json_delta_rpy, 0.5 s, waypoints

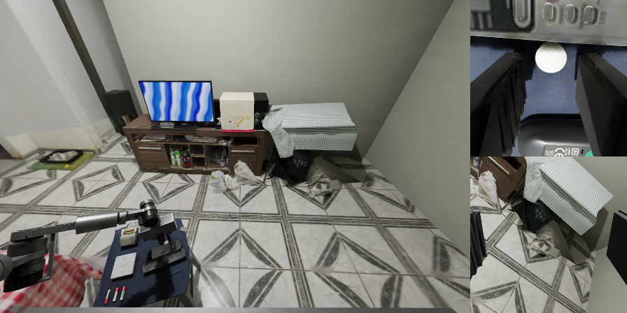R 350 -515 763, 88 1 -47, 31 -77 57, 72. L 494 362 15, 7 5 -100, -41 91 2, 29. Base. Camera 80 1 822, 81 1 -58, 0 -100 -1

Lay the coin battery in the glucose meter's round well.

{"right": {"position": {"x": 0.2, "y": 0.1, "z": 0.0}, "rotation": {"roll": 0.0, "pitch": 0.0, "yaw": 0.1}}, "left": {"position": {"x": 0.1, "y": 0.1, "z": -3.4}, "rotation": {"roll": 0.0, "pitch": 0.0, "yaw": 0.1}}}
